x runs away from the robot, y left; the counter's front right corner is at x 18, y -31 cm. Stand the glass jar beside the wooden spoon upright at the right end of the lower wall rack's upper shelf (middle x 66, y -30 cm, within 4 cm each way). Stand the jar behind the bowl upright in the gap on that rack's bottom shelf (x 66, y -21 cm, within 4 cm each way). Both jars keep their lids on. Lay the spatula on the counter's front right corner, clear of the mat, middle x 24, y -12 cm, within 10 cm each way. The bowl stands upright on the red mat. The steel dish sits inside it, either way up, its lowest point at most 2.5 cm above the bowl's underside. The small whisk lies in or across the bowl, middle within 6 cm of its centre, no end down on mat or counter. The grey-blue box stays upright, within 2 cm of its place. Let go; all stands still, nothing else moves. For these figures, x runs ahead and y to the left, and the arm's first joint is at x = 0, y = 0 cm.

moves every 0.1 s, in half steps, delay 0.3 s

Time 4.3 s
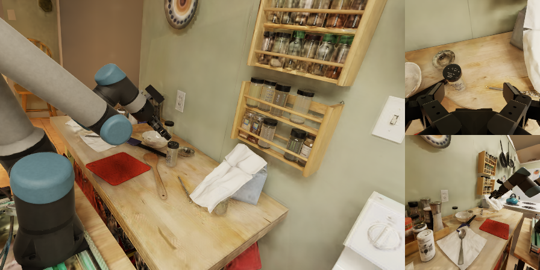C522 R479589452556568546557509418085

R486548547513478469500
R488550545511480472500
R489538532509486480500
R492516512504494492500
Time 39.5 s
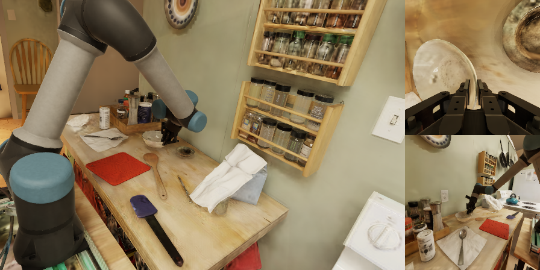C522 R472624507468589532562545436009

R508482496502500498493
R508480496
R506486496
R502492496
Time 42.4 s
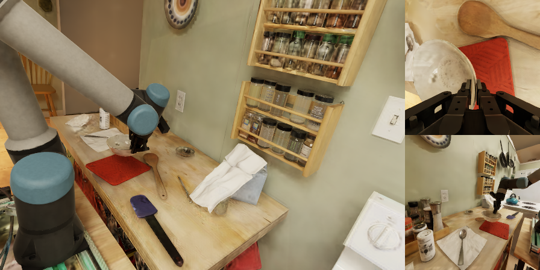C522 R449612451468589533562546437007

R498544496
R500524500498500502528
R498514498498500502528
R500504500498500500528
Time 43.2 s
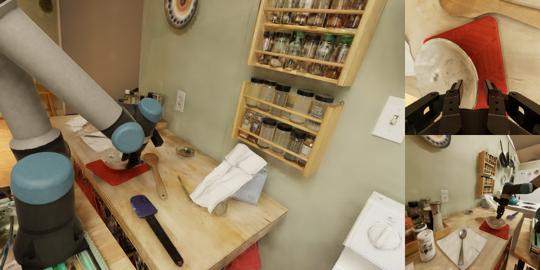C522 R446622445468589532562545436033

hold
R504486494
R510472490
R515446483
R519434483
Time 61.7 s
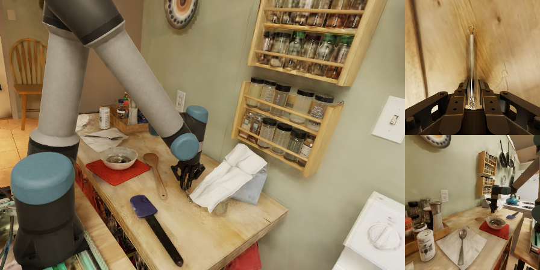C522 R505632435500600500593500537011

R500490500500500500493
R500488500
R500492500
R500494500
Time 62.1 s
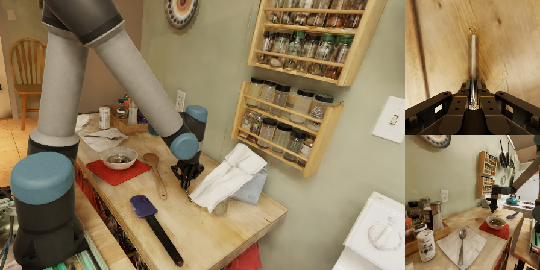C522 R505631435500600500593500537007

hold
hold
hold
hold
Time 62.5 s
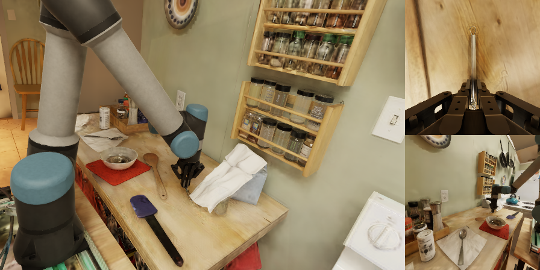C522 R505630435500600500593500537007

hold
R490488498
R480478497
R468456491
R462446490
R462416496
R466398503
R433410521
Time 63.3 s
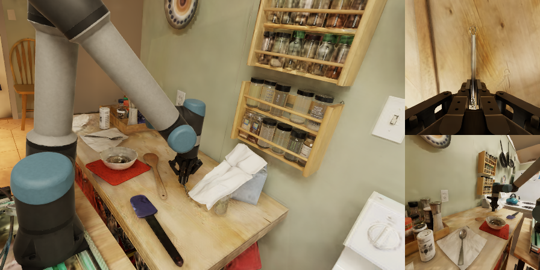C522 R502625434500600500593500537007

R397442534
R366474545
R364486546
R358494546
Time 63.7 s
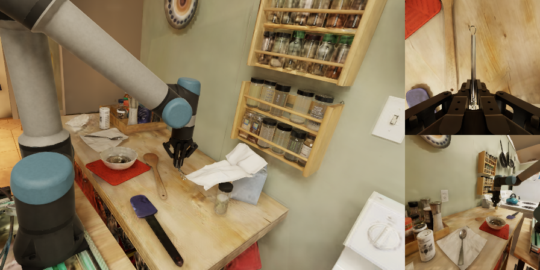C522 R492609436500600500593500537007

R358496546
R360496544
R362496542
R377498537
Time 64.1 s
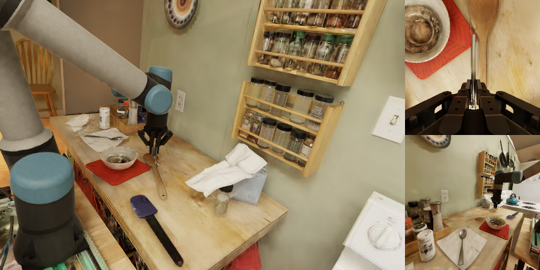C522 R468606445500600500593500537007

R393498532
R427498523
R449498516
R478500507
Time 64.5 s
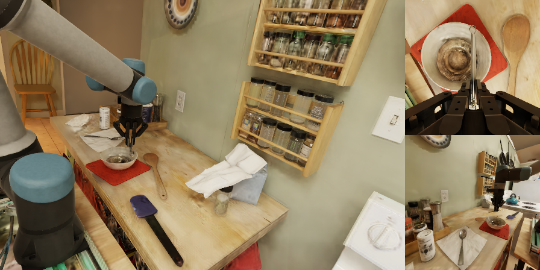C522 R445604452500600500593500537007

R490502502
hold
hold
R500518504
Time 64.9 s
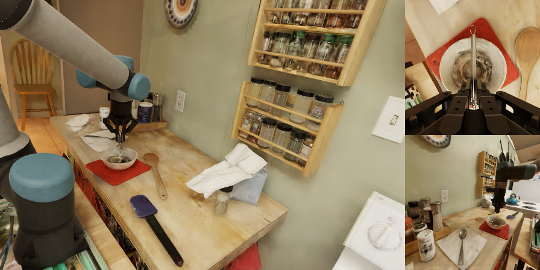C522 R436604455500600500593500537007

R498532506
R498552504
R498562500
R498558498
R498544498
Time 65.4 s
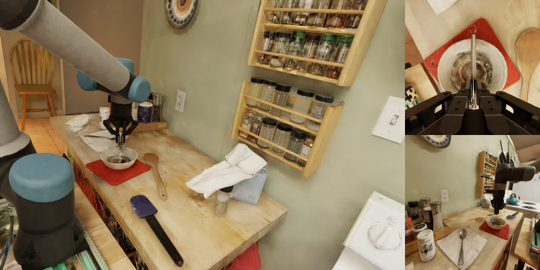C522 R436607456500600500593500537007

R498524498500500500519
R500514498500500500519
R500508498498500500519
R498506496498500502508
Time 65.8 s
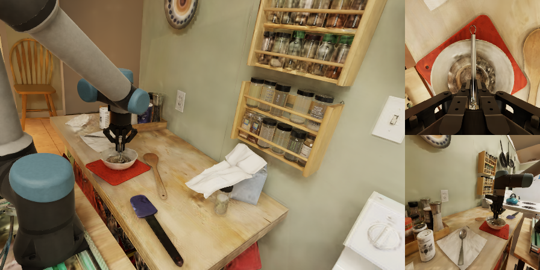C522 R436616456500600500593500537007

R498506496
hold
hold
R500482498
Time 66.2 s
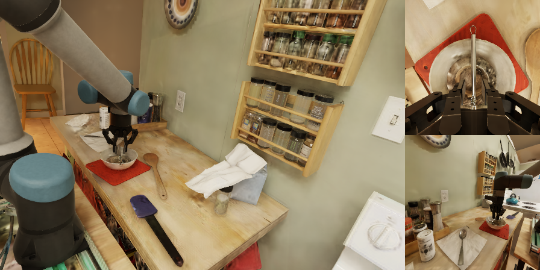C522 R436617456500600500593500537026

R500462498
R500426500
R500406502
R502390502502500498534
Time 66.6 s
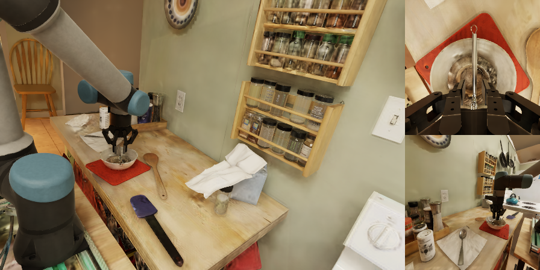C522 R436615456500600499593501537026

R502392502502500498534
R500416502502500500533
R500438502500500500520
R500472502500500500507
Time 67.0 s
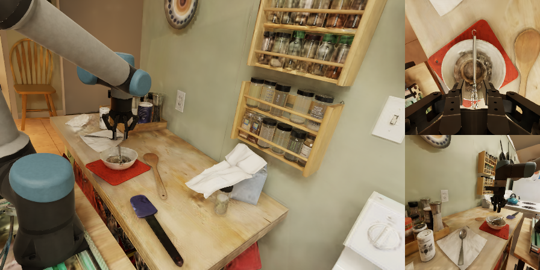C522 R436599456500600499593500537034

R500486502
hold
hold
hold
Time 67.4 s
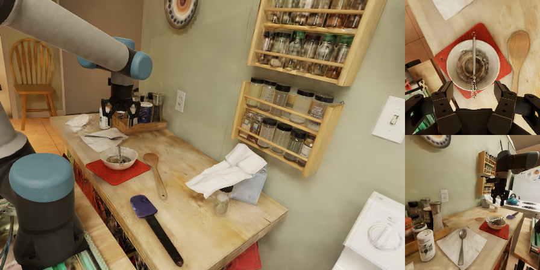C522 R436590456500600499593500537060

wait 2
R518498491500506500460
R533498479500514500460
R570500455500532500460
R592504436500544500461
R617506421500554500477
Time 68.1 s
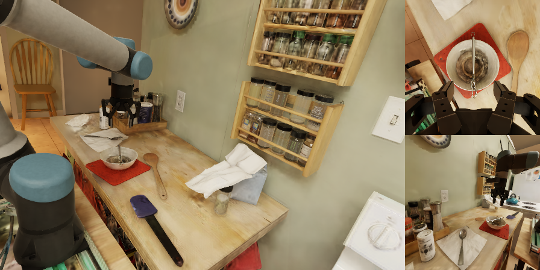C522 R437589455500600500594500535051

R623506417500556500486
R627508415500558502500
R625508413500560502500
R625508413500560502500
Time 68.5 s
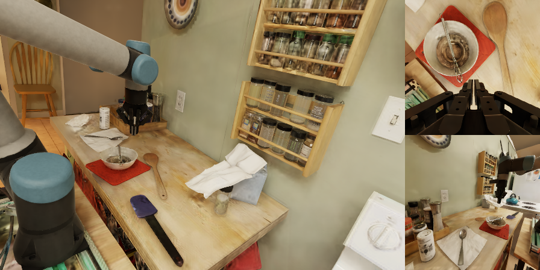C522 R454590444500600500600500509004

R625508413500560500496
R627508415500558500514
R627506417500558500500
R623508421500556500500
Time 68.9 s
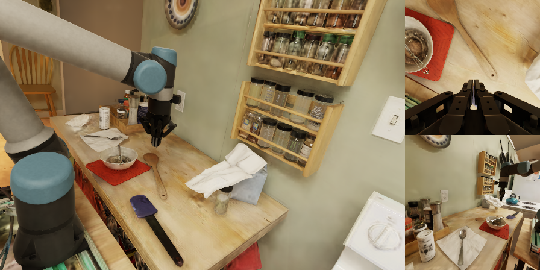C522 R477590429500600500596500472004

R615510423500552500490
R590528440500538500486
R570542453500526502487
R541560474500512502500
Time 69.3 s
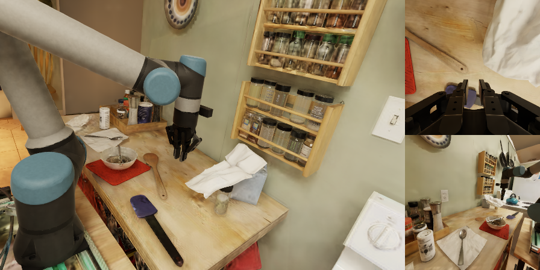C522 R499592414500600500580500440017

R529568481500506500500
R514562491
R512550494
R510540496
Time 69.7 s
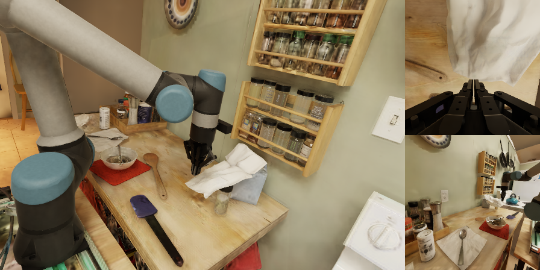C522 R511599407500600500570500429004

R510540496
R508536498
R508532498
R508530500
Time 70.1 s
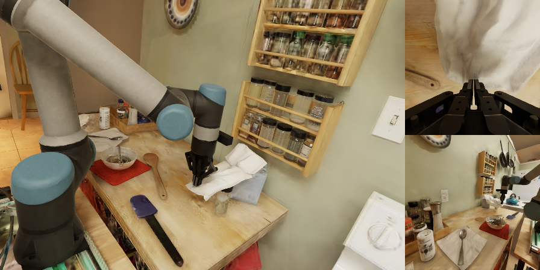C522 R514607406501600500570500429004

R508528500
R502520500
R498510498
R496506498
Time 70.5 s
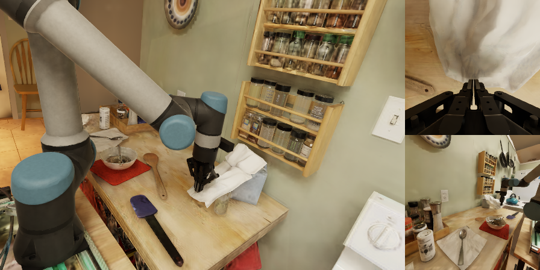C522 R516612406501600500570500428004

R498504498
R498504498
R498504498
hold
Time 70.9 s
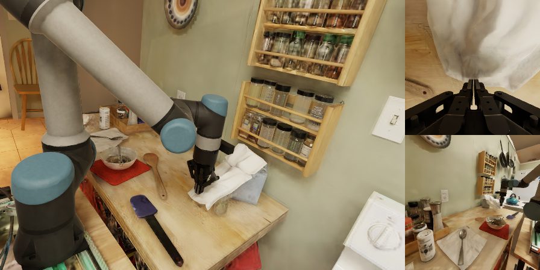C522 R516614406500600500570500429004

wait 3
R498486498
R496472496
R490442492500500500540
R486422489500500500540
R475400483500500500540
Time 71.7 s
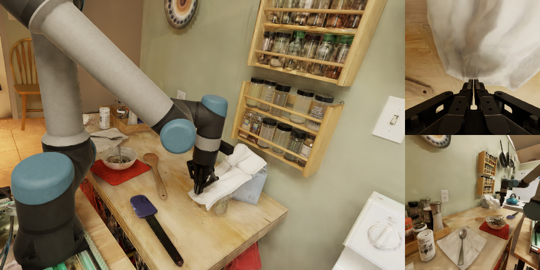C522 R516613406500600500570500429004

R469392481500500500540
R471400483500500498529
R475412487500500498516
R484440491
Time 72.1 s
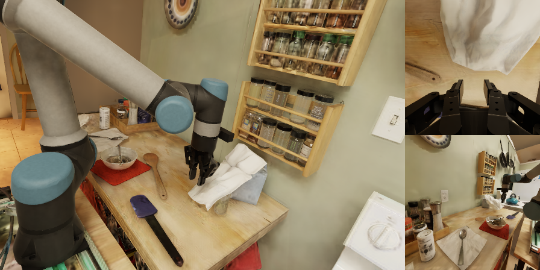C522 R512600403499600500570501429038

R490454492
R498478496
R500486498
R502494500
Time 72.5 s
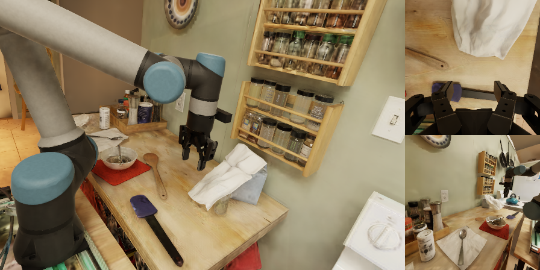C522 R507587401499600500570501429060

R502494500
R502496500
R502496500
hold
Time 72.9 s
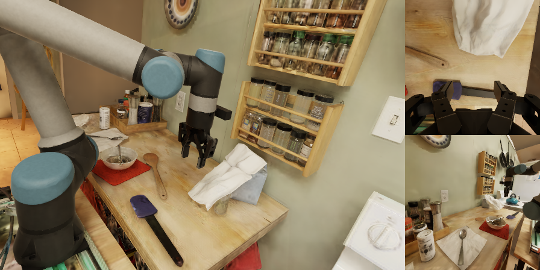C522 R507585401499600500570501429060

hold
hold
hold
hold
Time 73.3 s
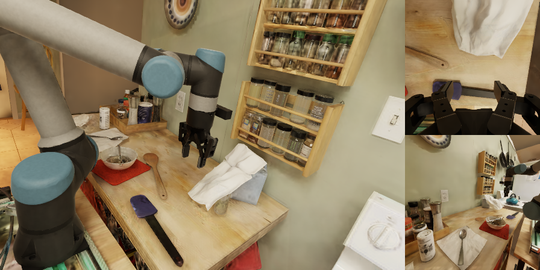C522 R507585401499600500570500429060

hold
hold
hold
hold
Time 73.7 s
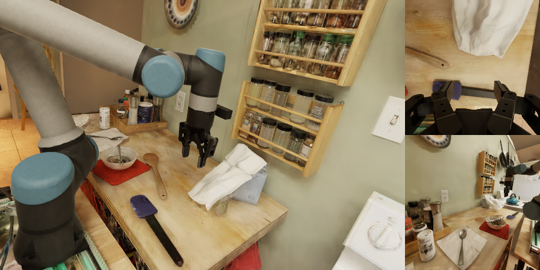C522 R507584401500600500570500429060

hold
hold
hold
hold
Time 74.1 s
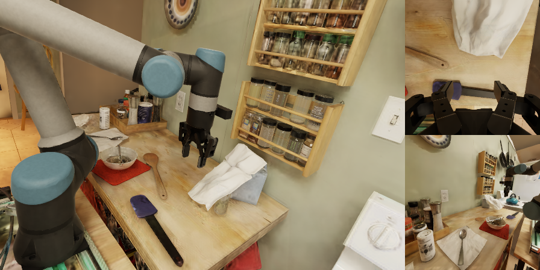C522 R507584401500600500570500429060

done
